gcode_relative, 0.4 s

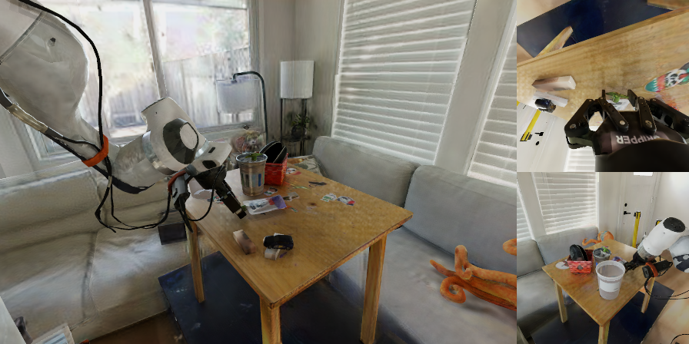R 522 53 21, 45 -20 -87, 42 91 1, 55. Camera 133 -437 385, 64 67 -38, 72 -70 -3

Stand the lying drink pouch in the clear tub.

G91 G1 X2.6 Y2.5 Z70.1 A7.1 B8.2 C-3.1 S14.5
